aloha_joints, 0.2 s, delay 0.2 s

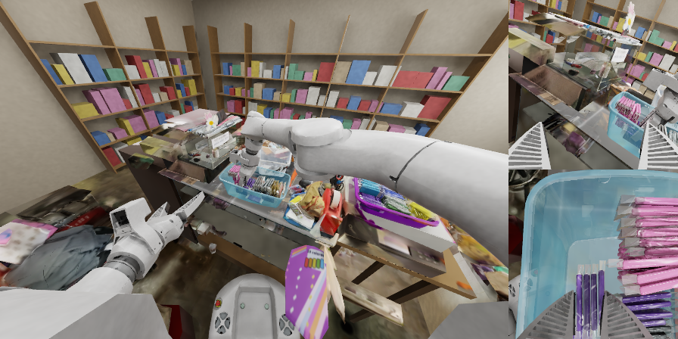R joints 12 17 -105 -19 46 -52 54, 475 85 48, 9 19 -98, 92 -39 0, 33. L joints 140 -18 -9 -168 -16 30 -12, 236 260 208, 95 0 -33, 11 -95 31, 119. Base. Camera -95 26 593, 80 0 -60, 1 -100 2
[2.452, -0.320, -0.155, -2.939, -0.278, 0.528, -0.209, 0.99, 0.217, 0.298, -1.839, -0.334, 0.811, -0.903, 0.936, 0.28, 0.000, 0.000, 0.000]

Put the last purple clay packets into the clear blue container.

[2.452, -0.320, -0.155, -2.939, -0.278, 0.528, -0.209, 0.99, 0.193, 0.292, -1.785, -0.335, 0.756, -0.902, 0.928, 0.24, 0.000, 0.000, 0.000]
